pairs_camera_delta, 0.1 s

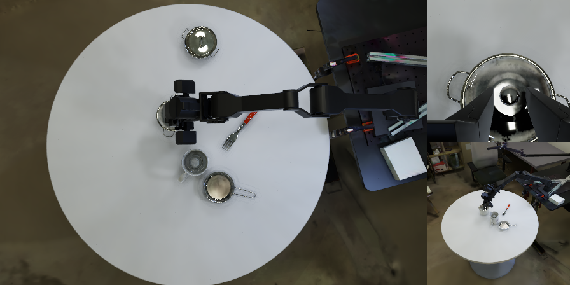R -123 -84 1374, -60 4 80, -3 -100 3, 27. Camera 1468, 0 -4 -100

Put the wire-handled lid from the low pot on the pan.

position x=+9 y=-10 z=-22 rotation rx=-0.5 ry=+0.8 rz=+2.8 grip=+1
